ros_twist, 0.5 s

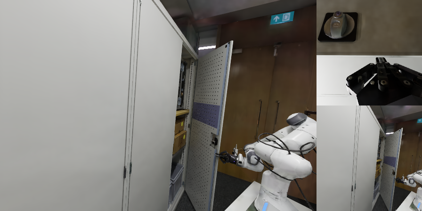R 429 -155 170, 89 45 3, 2 2 -100, 0. Camera -131 963 686, 81 -58 -8, -58 -81 7

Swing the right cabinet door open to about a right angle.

twist: {linear: {x: 0.006, y: -0.003, z: 0.000}, angular: {x: 0.00, y: -0.01, z: -0.02}}
gripper: {position: 0.000}
